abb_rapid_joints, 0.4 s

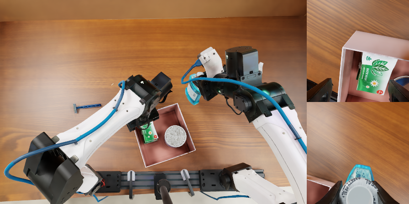R joints 15 72 66 -44 -13 -15, 322 -125 229, 54 37 -76, 56 -83 -1, 32. L joints -42 97 75 -76 -3 -68, 205 74 123, -7 12 -99, 43 -89 -13, 61. Camera 64 29 787, 30 -1 -95, -1 -100 0
T_ROB_R: MoveAbsJ [15.0,72.4,65.7,-43.9,-12.6,-14.5], vmax, fine, tool0;
T_ROB_R: g_MoveTo 32.1;
T_ROB_L: MoveAbsJ [-42.3,96.8,75.2,-75.9,-3.0,-68.1], vmax, fine, tool0;
T_ROB_L: g_MoveTo 60.9;

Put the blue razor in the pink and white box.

T_ROB_R: MoveAbsJ [15.5,68.8,74.1,-55.6,-23.1,-26.9], vmax, fine, tool0;
T_ROB_R: g_MoveTo 18.4;
T_ROB_L: MoveAbsJ [-31.2,90.9,71.1,-74.6,-3.1,-70.8], vmax, fine, tool0;
T_ROB_L: g_MoveTo 42.2;
